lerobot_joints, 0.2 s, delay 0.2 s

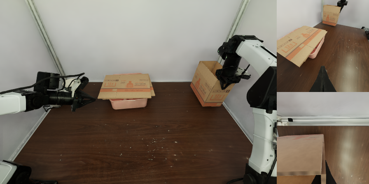R joints -3 128 134 -93 11 84, 430 -457 175, 5 -20 -98, -100 -5 -4, 2. L joints -12 74 44 -6 43 27, 316 212 178, 42 -80 -43, -88 -48 1, 0. Camera -113 -14 582, 77 2 -64, 2 -100 0
{"right_j1.pos": -3.1, "right_j2.pos": 127.9, "right_j3.pos": 134.1, "right_j4.pos": -93.0, "right_j5.pos": 11.0, "right_j6.pos": 83.5, "right_grip.pos": 2, "left_j1.pos": -12.4, "left_j2.pos": 74.3, "left_j3.pos": 43.5, "left_j4.pos": -6.0, "left_j5.pos": 43.0, "left_j6.pos": 26.7, "left_grip.pos": 0}

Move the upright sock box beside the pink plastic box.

{"right_j1.pos": -4.5, "right_j2.pos": 130.1, "right_j3.pos": 136.8, "right_j4.pos": -94.6, "right_j5.pos": 12.6, "right_j6.pos": 81.9, "right_grip.pos": 0, "left_j1.pos": -12.4, "left_j2.pos": 74.3, "left_j3.pos": 43.5, "left_j4.pos": -5.9, "left_j5.pos": 43.0, "left_j6.pos": 26.7, "left_grip.pos": 0}
